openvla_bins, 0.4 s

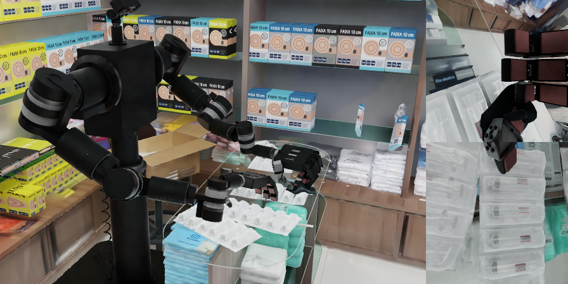R 101 243 1788, -41 24 88, 85 44 28, 117, tips -37 84 168, 80 206 222, 70 236 200, 64 257 170. L 376 188 1908, 5 83 -55, -99 -1 -10, 0, tips -16 -101 152, -15 -106 126, -28 -105 87, -27 -124 63. Camera 873, 0 -94 -34

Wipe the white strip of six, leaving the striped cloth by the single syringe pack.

128 128 128 128 128 128 255 128 128 128 119 130 130 128 128 128 128 128 128 135 110 139 128 128 128 0 128 128 128 127 129 127 128 128 128 128 128 128
